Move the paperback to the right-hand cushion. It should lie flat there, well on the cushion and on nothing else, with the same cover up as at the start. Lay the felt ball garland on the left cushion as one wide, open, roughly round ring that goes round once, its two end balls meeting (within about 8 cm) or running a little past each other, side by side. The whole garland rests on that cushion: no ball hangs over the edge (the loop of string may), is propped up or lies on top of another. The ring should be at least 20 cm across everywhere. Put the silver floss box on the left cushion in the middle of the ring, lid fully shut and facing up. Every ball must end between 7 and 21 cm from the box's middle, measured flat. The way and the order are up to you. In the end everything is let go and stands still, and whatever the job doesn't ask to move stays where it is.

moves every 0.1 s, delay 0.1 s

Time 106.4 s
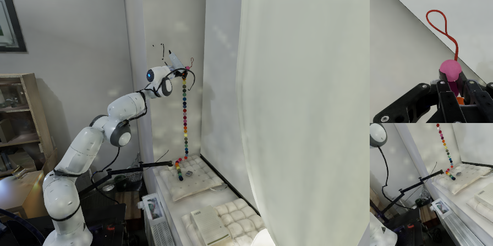C520 R509513567562494578556574462017e413578441

R533525486496506500490
R531523486497506500490
R533524485496506500490
R534526484497506501490
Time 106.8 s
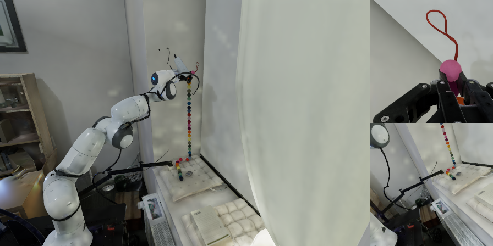C520 R518520565565497576553574458017e416580440

R531523484497505501490
R533525483497505501490
R533526482497506501490
R529523484497505500490
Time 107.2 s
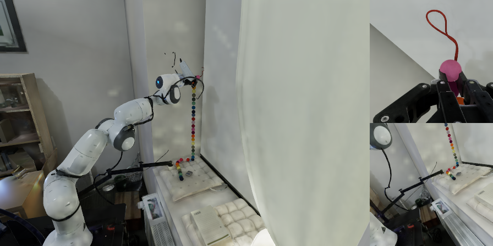C520 R528528561568500573549574454017e419582439

R530524483497505500490
R531525481497505500490
R529522482497505500490
R529524478497505500490
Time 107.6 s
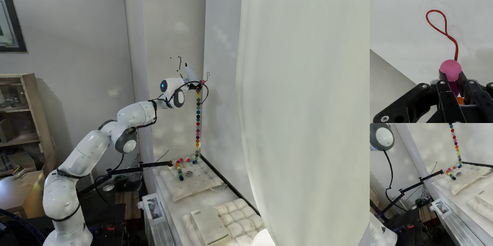C520 R536536557571504570546574450017e422584438

R529526476497506500490
R524523478497505500490
R521527474497505503490
R518529471498505506490
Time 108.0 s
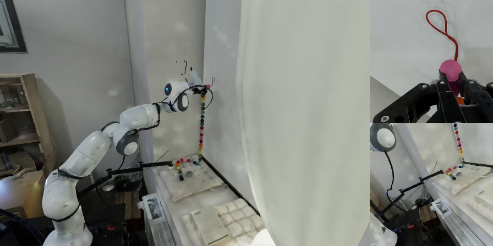C520 R545543552574507567542573446017e424586437

R514528470499505507490
R511529466499505508490
R509531463499506508490
R506529465499505508490
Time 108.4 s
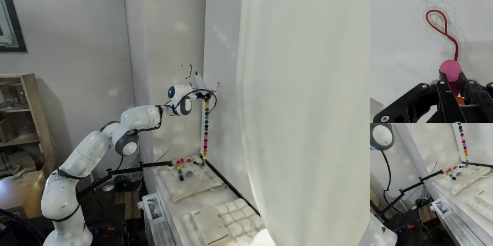C520 R551552545576513564535574443017e425584433

R505531462501506509490
R505533460502506511490
R504531461503507511490
R504532459504508513490
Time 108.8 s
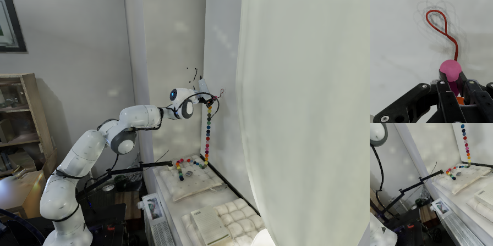C520 R556561537577520560525577441017e424579428

R504533457506509516490
R502529461506508515490
R502531459506509517490
R501534458505510519490
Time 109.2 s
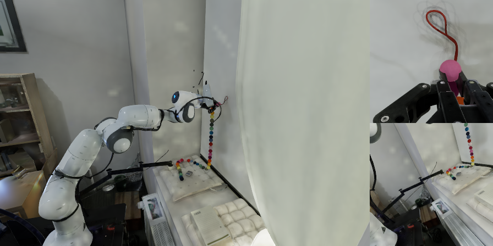C520 R560569529578528556512581443017e423575424

R498529465504509517490
R497531465505510519490
R497534464506511520490
R495527470505509516490
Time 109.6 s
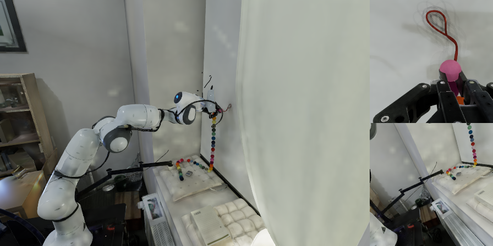C520 R563578521577538551494584446017e422573421

R496527470505509516490
R496526472505509515490
R496524474504509514490
R496521474504509512490
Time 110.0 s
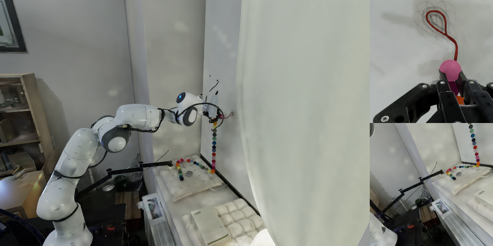C520 R564586515574548547478584450017e422572420

R496517476504508511490
R496514476504508509490
R496511477503507508490
R495508480502506506490
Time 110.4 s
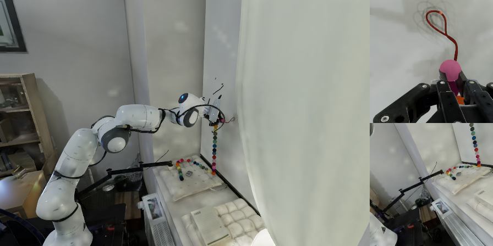C520 R565591511572553544468583454017e422572419

R495507481502506505490
R494506481502506505490
R495506480502506505490
R495506478501506505490
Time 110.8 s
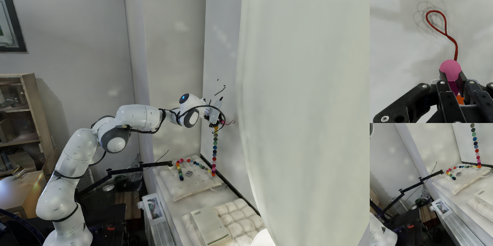C520 R565593509571555543463582456017e422572418

R495505479501505504490
R495504481501505503490
R494502484501504503490
R494502485501504502490
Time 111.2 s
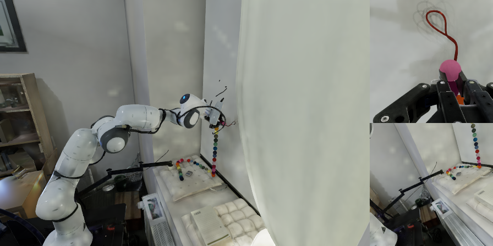C520 R566595508571556542461581457017e422571418

R494501486500504502490
R494501486500504502490
R495501488500503502490
R495503491
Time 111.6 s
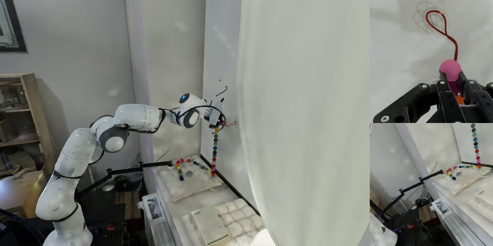C520 R565594506571557541459581459017e421570417

R496505495
R498505499
R500504501
R501501502
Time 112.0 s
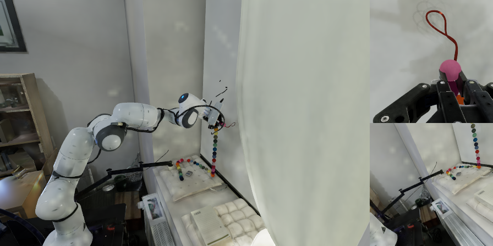C520 R564595503571558540457581459017e420568416

R502499502
R502498502
R502498502
R502498502
R502498502
R502498502
R502498502
R502498502
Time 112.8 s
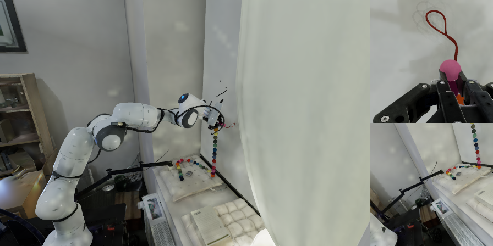C520 R564595503571558540457580459017e420568416

R502498502
R502499502
R502500502
R502501502
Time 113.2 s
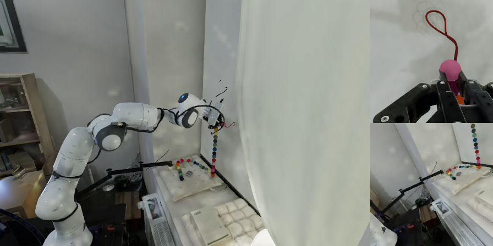C520 R564594503571558540457581459017e420568416

R502502502
R502502501
R502502501
hold
hold
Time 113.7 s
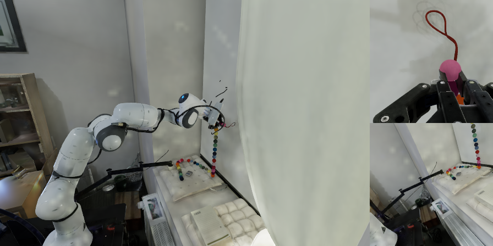C520 R564595504571558540457581459017e420569416

hold
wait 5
R499503492501502501490
R499507484501504503490
R498514477503507506490
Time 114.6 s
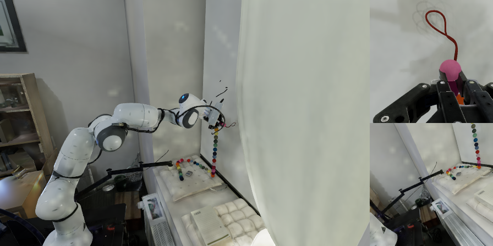C520 R565595504571558540457581459017e420569416

R496521472504509509490
R490529467506512513490
R485533465507514516490
R477536463508515518490
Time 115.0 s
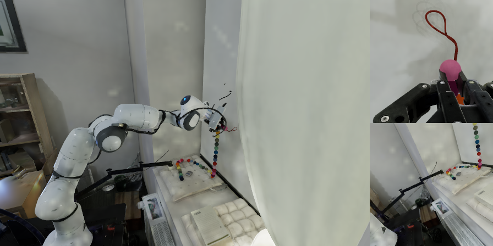C520 R566600498570561536449579466017e421569415

R471536462509516519490
R472526470507513515490
R466524470507513515490
R460525471507514516490
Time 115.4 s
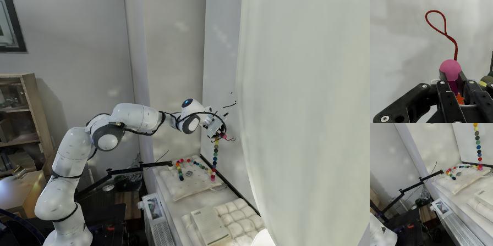C520 R563610491565569532434572479017e419566413

R463521474506512514490
R458522474507513514490
R453523474508515515490
R457520477507513513490
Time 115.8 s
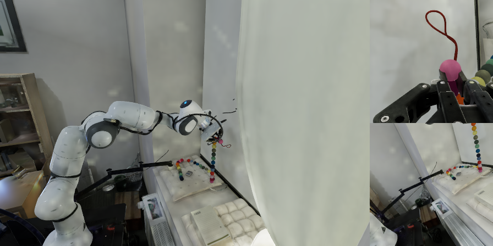C520 R557616486560575529424564491017e414563412

R453522478506514514490
R449523480507515514490
R454520483506513513490
R451522485506514514490
